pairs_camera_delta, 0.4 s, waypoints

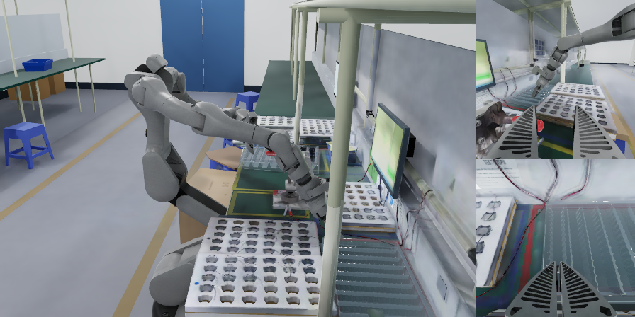R 355 266 1467, 54 80 25, -10 35 -93, 5. L 101 -35 1776, 24 49 -84, -97 8 -22, 70. Camera 818, 0 -94 -34

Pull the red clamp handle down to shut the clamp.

R: position x=+0 y=+3 z=-1 rotation rx=-0.6 ry=-0.3 rz=+0.0 grip=-2 | L: position x=+0 y=+0 z=+0 rotation rx=+0.0 ry=+0.0 rz=+0.0 grip=-1
